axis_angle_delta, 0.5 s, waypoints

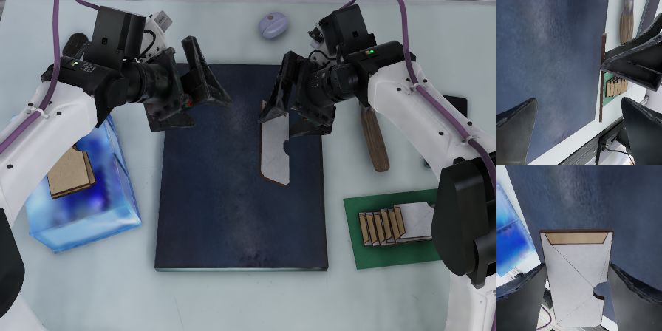R 408 -43 106, 19 57 -80, -9 -80 -60, 62. L 399 79 162, 38 -61 -69, 6 -73 68, 84. Camera -4 2 880, 39 1 -92, 2 -100 0

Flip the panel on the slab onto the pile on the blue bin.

right position: -0.2 2.2 5.8; rotation: 0.99 -0.11 -0.08 25.1; gripper: 5.0
left position: -2.8 -2.3 3.8; rotation: -0.99 -0.08 -0.07 26.0; gripper: 8.4
